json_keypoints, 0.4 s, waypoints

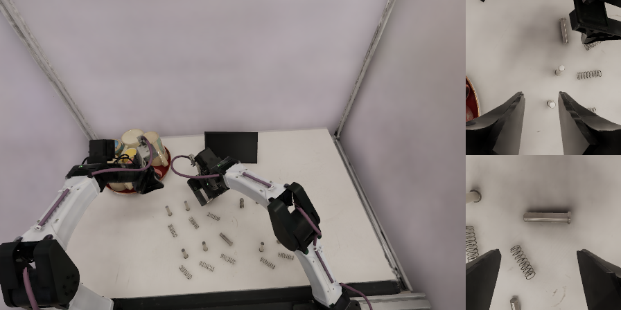R 391 33 70, 36 33 -87, 58 -81 -7, 80. L 387 195 194, 39 -74 -55, -88 -48 2, 37. Camera -105 -46 859, 66 -1 -75, -5 -100 -3
{"right": {"points": [348.1, -6.7, 174.3, 362.2, 73.7, 73.0, 420.2, -7.9, 66.1]}, "left": {"points": [340.7, 284.2, 259.7, 362.4, 182.0, 194.3, 412.1, 209.0, 193.0]}}

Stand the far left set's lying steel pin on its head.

{"right": {"points": [358.5, -0.7, 157.9, 386.6, 81.8, 61.5, 445.0, 0.9, 60.9]}, "left": {"points": [341.3, 284.1, 258.2, 363.2, 182.1, 192.4, 413.0, 209.5, 191.1]}}
